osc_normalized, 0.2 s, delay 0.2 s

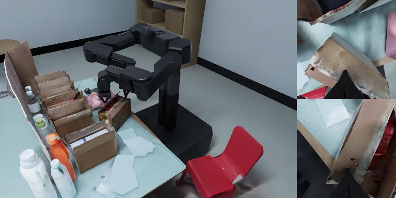R 389 23 155, 35 19 -92, 79 -58 18, 0. L 533 35 193, 1 -13 -99, -37 -92 12, 0. Base. Camera 902 994 893, -48 -67 -56, -81 58 0

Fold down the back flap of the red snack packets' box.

[0.000, 0.000, 0.000, 0.000, 0.000, 0.000, 1.00, -0.026, 0.011, -0.096, 0.009, 0.001, -0.018, 1.00, 0.000, 0.000, 0.000]
